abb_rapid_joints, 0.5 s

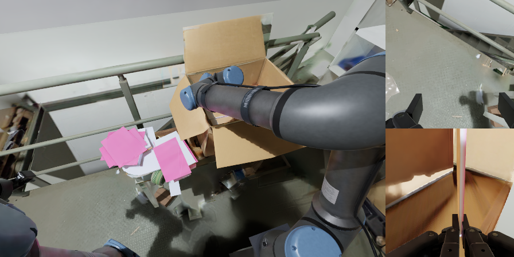R joints -72 -113 -96 -108 48 48, 507 -459 239, -31 -81 -50, -2 -52 86, 5. L joints -41 -92 -135 -18 79 11, 458 542 191, 42 18 -89, 55 -83 9, 88. Camera 69 0 842, 58 -18 -80, -29 -96 0
T_ROB_R: MoveAbsJ [-71.6,-113.2,-96.0,-108.3,47.8,47.8], vmax, fine, tool0;
T_ROB_R: g_MoveTo 4.5;
T_ROB_L: MoveAbsJ [-41.2,-92.1,-134.8,-18.0,78.6,10.8], vmax, fine, tool0;
T_ROB_L: g_MoveTo 87.6;

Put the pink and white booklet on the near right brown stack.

T_ROB_R: MoveAbsJ [-71.4,-114.4,-98.2,-101.9,50.1,45.0], vmax, fine, tool0;
T_ROB_R: g_MoveTo 0.1;
